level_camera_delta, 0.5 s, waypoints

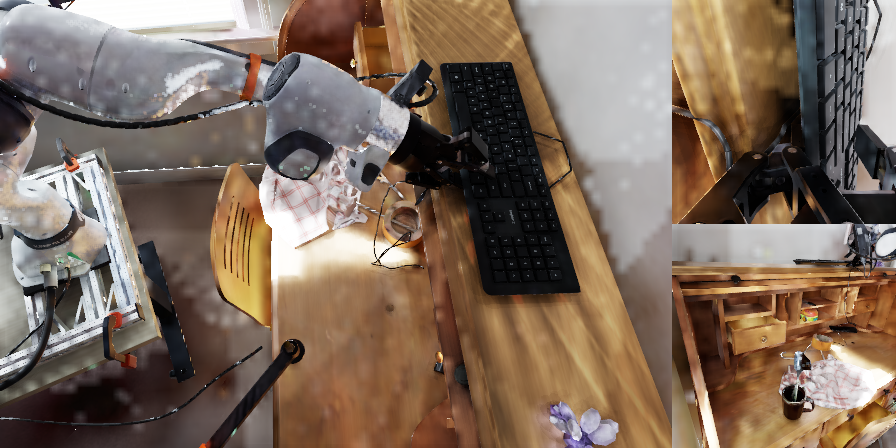R 216 567 367, 85 52 -10, 51 -85 -8, 44. Camera 1015, -1 89 45, 100 1 0

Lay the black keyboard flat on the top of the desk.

R477496505501500514504
